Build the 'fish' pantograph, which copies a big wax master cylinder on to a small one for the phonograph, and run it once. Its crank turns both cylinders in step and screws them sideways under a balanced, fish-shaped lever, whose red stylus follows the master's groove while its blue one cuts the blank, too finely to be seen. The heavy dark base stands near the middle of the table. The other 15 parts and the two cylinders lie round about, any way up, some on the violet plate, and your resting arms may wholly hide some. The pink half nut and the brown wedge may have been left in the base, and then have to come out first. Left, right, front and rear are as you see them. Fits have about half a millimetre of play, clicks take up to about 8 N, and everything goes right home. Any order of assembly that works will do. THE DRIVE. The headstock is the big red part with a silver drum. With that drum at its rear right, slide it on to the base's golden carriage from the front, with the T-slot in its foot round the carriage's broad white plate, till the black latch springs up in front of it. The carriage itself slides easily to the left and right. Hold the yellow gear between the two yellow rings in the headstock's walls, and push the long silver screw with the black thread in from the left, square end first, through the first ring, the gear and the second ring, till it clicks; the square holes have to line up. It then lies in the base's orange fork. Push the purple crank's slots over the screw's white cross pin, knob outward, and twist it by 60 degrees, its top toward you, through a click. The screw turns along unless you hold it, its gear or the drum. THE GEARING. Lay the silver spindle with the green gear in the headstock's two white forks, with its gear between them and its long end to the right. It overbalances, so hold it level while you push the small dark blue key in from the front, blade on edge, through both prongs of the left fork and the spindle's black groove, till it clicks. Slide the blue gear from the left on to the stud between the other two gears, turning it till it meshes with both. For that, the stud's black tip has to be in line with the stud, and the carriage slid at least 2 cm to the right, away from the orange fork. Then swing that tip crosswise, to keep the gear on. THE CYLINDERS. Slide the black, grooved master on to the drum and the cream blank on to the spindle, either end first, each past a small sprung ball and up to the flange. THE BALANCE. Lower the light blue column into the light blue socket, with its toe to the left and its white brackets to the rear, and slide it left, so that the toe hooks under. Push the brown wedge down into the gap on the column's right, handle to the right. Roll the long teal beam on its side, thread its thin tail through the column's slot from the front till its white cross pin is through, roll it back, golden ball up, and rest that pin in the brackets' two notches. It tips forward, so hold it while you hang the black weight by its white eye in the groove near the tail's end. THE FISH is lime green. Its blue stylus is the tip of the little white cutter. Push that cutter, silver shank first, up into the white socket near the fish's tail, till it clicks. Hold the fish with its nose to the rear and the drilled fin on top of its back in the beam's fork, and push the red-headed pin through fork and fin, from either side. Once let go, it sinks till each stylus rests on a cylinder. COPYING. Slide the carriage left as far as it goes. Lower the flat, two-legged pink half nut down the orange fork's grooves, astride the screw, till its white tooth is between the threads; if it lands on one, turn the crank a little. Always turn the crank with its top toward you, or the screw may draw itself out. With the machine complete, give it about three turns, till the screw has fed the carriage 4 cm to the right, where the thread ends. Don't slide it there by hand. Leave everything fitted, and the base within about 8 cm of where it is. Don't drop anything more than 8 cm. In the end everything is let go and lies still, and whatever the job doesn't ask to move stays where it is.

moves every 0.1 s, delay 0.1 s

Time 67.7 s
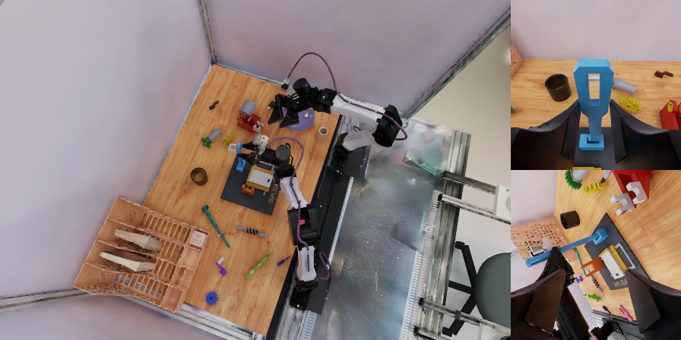C573 R521788393420559496558579519084 L485787364405499531531502595034

L501494498
L500494499504499500490
L499495499504499500490
L499495499504499500490
